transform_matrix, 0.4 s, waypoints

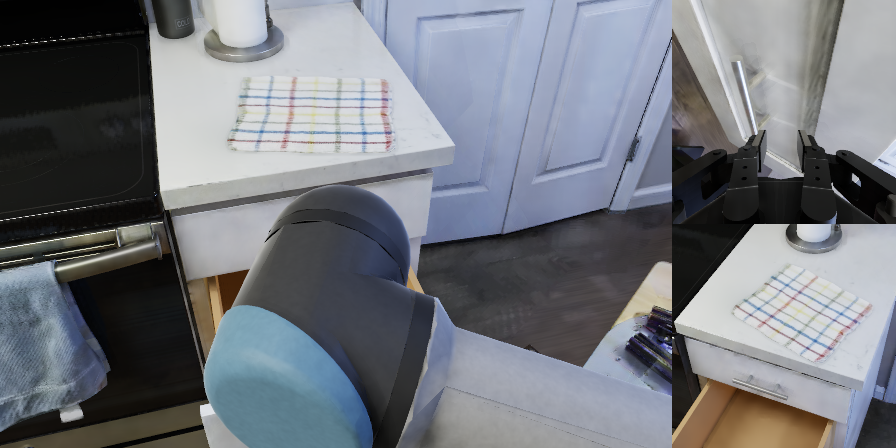R 449 55 -295, 12 -89 -45, 39 -38 84, 29. Camera 199 470 584, 40 -63 -66, -85 -53 0
matrix: 0.914 0.389 0.116 0.449 0.272 -0.377 -0.885 0.055 -0.300 0.841 -0.450 -0.295; gripper: 0.029

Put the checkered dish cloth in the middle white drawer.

matrix: 0.865 0.491 0.102 0.487 0.421 -0.600 -0.680 0.008 -0.273 0.632 -0.726 -0.144
